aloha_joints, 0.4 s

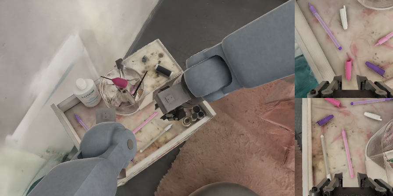R joints -140 -73 61 88 80 -14 -8, 484 -74 98, 14 25 -96, 98 -14 11, 26. L joints -31 -72 105 -83 -137 37 -36, 475 123 75, 8 12 -99, -53 -84 -14, 27. Camera 366 63 876, 22 -17 -96, -61 -79 0
[-0.539, -1.259, 1.834, -1.446, -2.389, 0.649, -0.625, 0.26, -2.448, -1.265, 1.058, 1.537, 1.394, -0.251, -0.144, 0.25]

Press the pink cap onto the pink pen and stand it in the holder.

[-0.578, -1.297, 1.904, -1.447, -2.422, 0.615, -0.576, 0.25, -2.499, -1.276, 1.075, 1.459, 1.272, -0.220, -0.228, 0.25]
